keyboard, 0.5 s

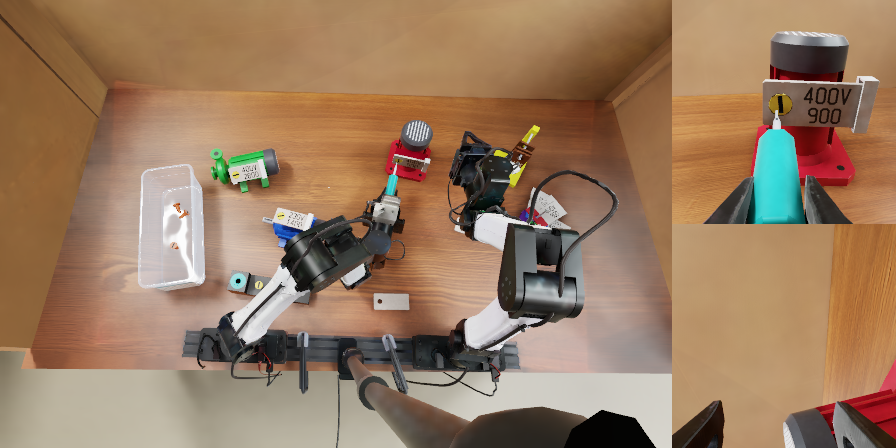R 305 764 503, -1 25 97, -6 97 -25, 53. L 130 842 409, 26 0 97, 96 -6 -26, 21. Camera 930, -1 93 36, 100 1 0

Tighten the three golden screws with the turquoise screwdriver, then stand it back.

L> a2 w2 x21
